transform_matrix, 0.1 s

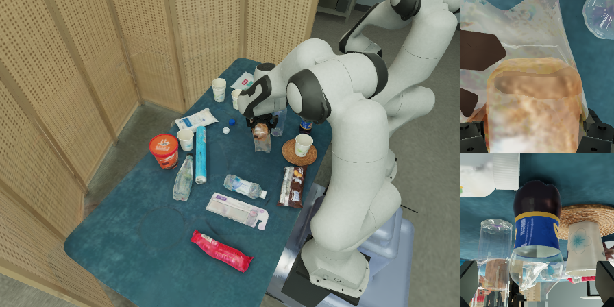R 238 -382 125, 32 75 -57, -92 39 0, 85. L 426 -120 91, -2 -2 -100, -92 -40 3, 54. Camera 106 699 997, 32 -55 -78, -86 -50 0
right matrix: -0.220 -0.921 0.322 0.238 -0.528 0.390 0.755 -0.382 -0.820 -0.004 -0.572 0.125; gripper: 0.085
left matrix: 0.399 -0.917 -0.020 0.426 -0.917 -0.398 -0.019 -0.120 0.010 0.026 -1.000 0.091; gripper: 0.054

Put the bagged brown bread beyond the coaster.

right matrix: -0.219 -0.921 0.321 0.238 -0.528 0.389 0.755 -0.382 -0.820 -0.004 -0.572 0.125
left matrix: 0.417 -0.909 0.003 0.438 -0.909 -0.417 -0.001 -0.129 0.002 -0.003 -1.000 0.063
